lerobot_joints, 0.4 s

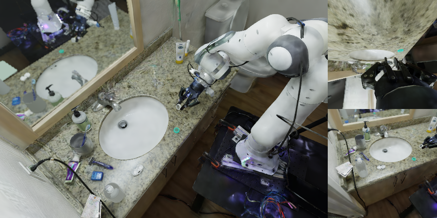R joints -25 4 -1 -149 69 118 -143, 426 -4 66, 30 76 -58, -90 43 10, 31. Camera 209 555 974, 27 -46 -85, -87 -50 0
{"j1.pos": -25.1, "j2.pos": 4.3, "j3.pos": -0.5, "j4.pos": -148.6, "j5.pos": 69.0, "j6.pos": 118.3, "j7.pos": -143.0, "grip.pos": 34}

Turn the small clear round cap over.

{"j1.pos": -27.0, "j2.pos": 11.4, "j3.pos": -0.9, "j4.pos": -146.7, "j5.pos": 70.0, "j6.pos": 115.5, "j7.pos": -156.7, "grip.pos": 0}
